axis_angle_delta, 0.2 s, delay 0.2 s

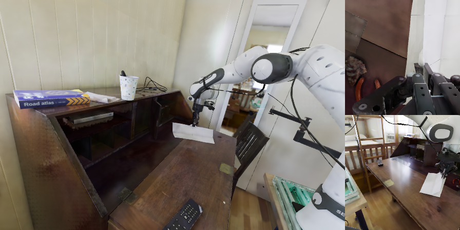R 563 -481 65, 1 0 -100, -40 92 -1, 9. Camera 386 491 447, 32 -89 -33, -91 -39 17

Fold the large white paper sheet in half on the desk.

position: 0.9 -0.2 -3.3; rotation: 0.37 0.63 0.68 1.4; gripper: 0.0
